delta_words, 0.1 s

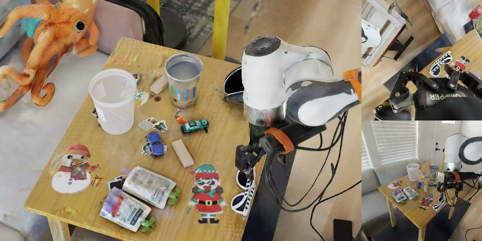R 198 1133 768, 11 98 -19, -85 0 -52, 88. Camera 1195, 0 78 63, 100 0 0

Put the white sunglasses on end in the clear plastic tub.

R left 15 up 5 away 2 tipnear 6 cw 14 tipright 3
